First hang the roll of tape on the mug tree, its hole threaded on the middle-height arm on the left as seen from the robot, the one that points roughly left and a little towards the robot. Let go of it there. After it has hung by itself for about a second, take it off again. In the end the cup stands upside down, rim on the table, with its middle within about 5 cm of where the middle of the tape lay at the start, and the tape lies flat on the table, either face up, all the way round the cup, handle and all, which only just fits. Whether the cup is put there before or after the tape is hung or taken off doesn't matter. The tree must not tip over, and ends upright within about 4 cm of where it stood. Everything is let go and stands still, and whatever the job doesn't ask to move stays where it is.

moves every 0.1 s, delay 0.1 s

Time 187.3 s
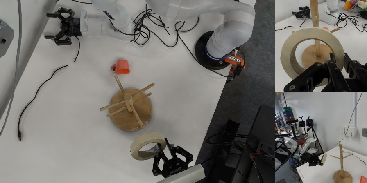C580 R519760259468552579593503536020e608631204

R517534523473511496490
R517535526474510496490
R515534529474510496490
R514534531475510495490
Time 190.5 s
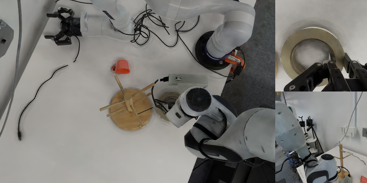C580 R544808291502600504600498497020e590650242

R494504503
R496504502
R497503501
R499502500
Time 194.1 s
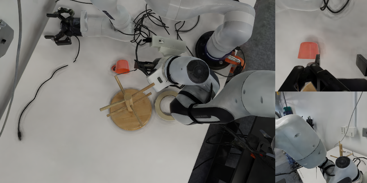C580 R505798330458588524590544497070e594668264

R488504502498497499500
R490504501498497499500
R490504500499497498500
R490504499499496498500
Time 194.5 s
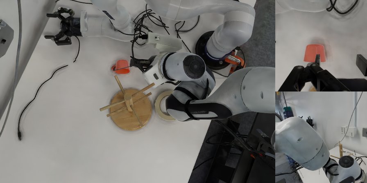C580 R501798331457587522589545497070e595671266

R492503499499496498500
R495503498499497498500
R498503497499497498500
R500503497499497497500
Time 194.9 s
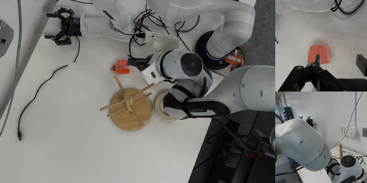C580 R499798332456587521589546497070e595672267

R500503496500497497500
R500503496500497497500
R500502496500498498500
R500502497
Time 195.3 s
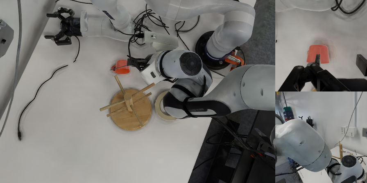C580 R499799332456588520589545499070e595672268

hold
hold
hold
hold
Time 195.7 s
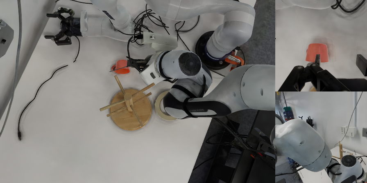C580 R499799331457588520590544500070e595673268

R486500502
R475500503
R473500503
R471504503
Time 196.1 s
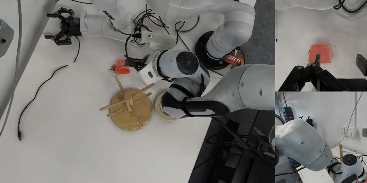C580 R496799331457588520590544499070e594674268

R473508504
R476510506
R481510506
R486511506
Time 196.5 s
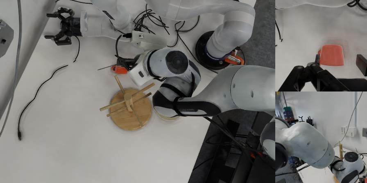C580 R489800332457588519590544499070e591678268

R490511506
R492511506
R492510505
R493510505
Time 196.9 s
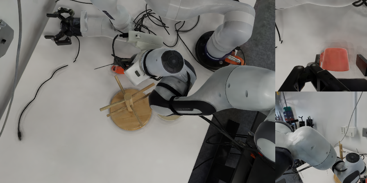C580 R486803333456588519590545499070e589681268

R492510504
R494508503
R495505502
R497503502
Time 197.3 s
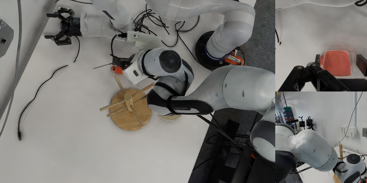C580 R485805333456588519589545498070e588684269

R498501502
R498500502
hold
hold
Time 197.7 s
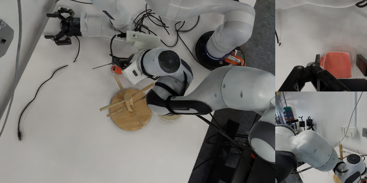C580 R484806334457588520590544499070e587685269

hold
hold
hold
hold
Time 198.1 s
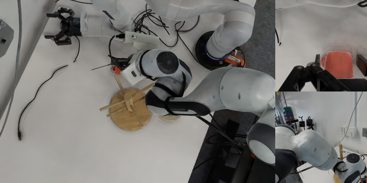C580 R484806334457588520590544500070e586685268

hold
hold
hold
hold
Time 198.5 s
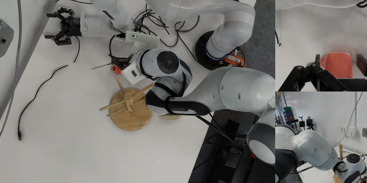C580 R484806334457588520590544499070e586685268

R500500499500500500460
R500500499500499500460
R500500499500499500460
R500500499500499500460
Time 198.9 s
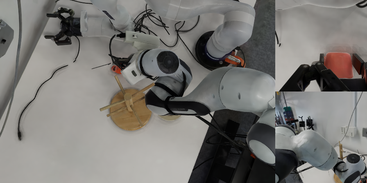C580 R484806334457588520590544498053e586685268

R500500499500499500460
R500500499500499500460
R500500499500499500460
hold
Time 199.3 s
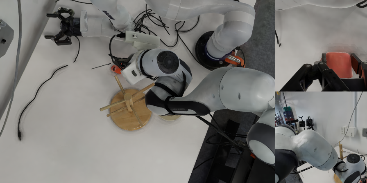C580 R484806334457588520590544499049e586685268

hold
hold
hold
R515491495
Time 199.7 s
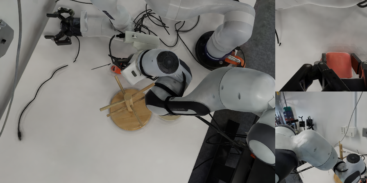C580 R484806334457588520590544499049e587684268

R530481490
R544480487500501500490
R554480485
R559483482500501499490
R547486483
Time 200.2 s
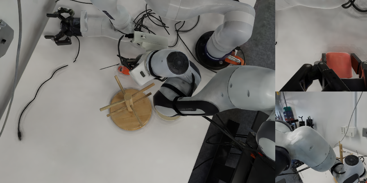C580 R493804333457588520590544498049e591679268

R546486481501501500490
R546486481
R551487480
R544487484
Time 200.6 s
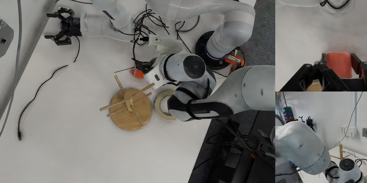C580 R505803329458588520590544496049e596672268

R544485480501502500490
R543483475501503500490
R545482470501504500490
R538483474501504500490
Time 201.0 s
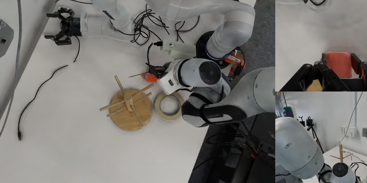C580 R516802324458589520590543495049e601666267

R533481469501507500490
R527478463501510500490
R524476456502512501490
R517477462501511501490
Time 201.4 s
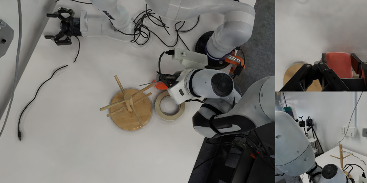C580 R525800315460589523590543490049e600659260

R512476460501512501490
R509475459501513501490
R508474456501515501490
R506476463501512501490
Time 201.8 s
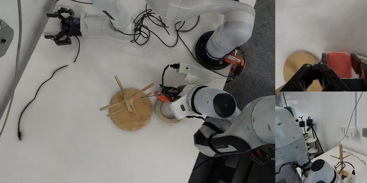C580 R526798304463589526589542483049e594654250

R504477461501512502490
R504478461502512502490
R504479458502513502490
R502481465502510503490
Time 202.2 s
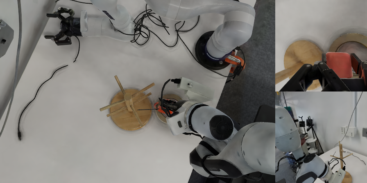C580 R526795291468590530587541473049e587649236

R499483463501510503490
R499485464501510503490
R498487461501511503490
R497487468501509503490
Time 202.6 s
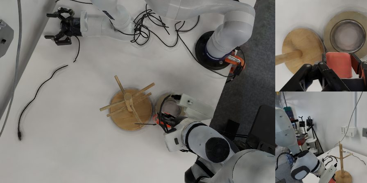C580 R525794280470590533586541468049e583647225

R495490466501508503490
R494492466501508503490
R493494463501508503490
R493495470501506503490
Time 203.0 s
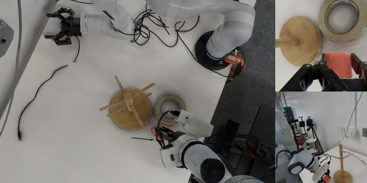C580 R523794266472589535583541462049e580647213

R492500469501506503490
R492504469501507502490
R490507467501507502490
R489505474501506502490
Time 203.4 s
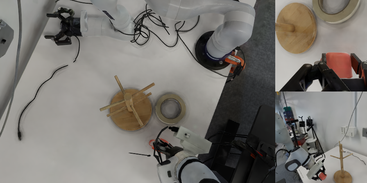C580 R522795255473589536582541459049e578648202

R486507475502506502490
R486508481502506502490
R485508483502506503490e491516469
R485508486502505503490
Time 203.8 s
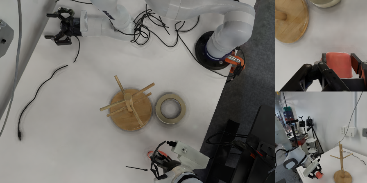C580 R520798246474589536581541458049e576651193

R487506490501505503490
R489507497501504503490
R490506502501504503490
R492506505501504503490e492510496
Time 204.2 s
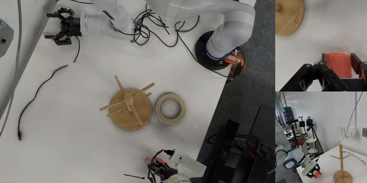C580 R518801240474589537580541457049e574654187

R492506505501503503490
R491506504501503503490
R491506505501502503490
R490504505501502503490
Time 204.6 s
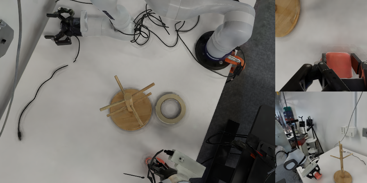C580 R519804240476589537580541455049e573657186

R490502505501501503490
R490500505501501503490
R491500505501501503490
R491500505501501503490
R491500505501501503490
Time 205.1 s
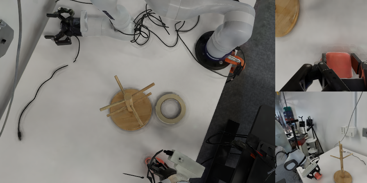C580 R518805240475589538579541455049e572658186

R493500505501501503490
R495500504
R498499503
hold
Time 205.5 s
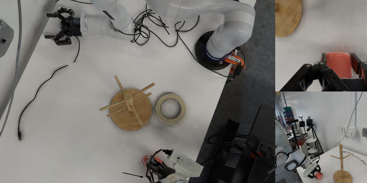C580 R516805241474588539578543455049e571659187

hold
hold
hold
R501499499500500500527
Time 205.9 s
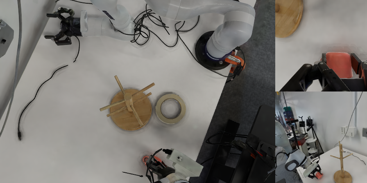C580 R516805242473588539578543455049e571659187

R501499499500500500527
R501498499500500500527
R501498500500500500520
R501499500493498500510
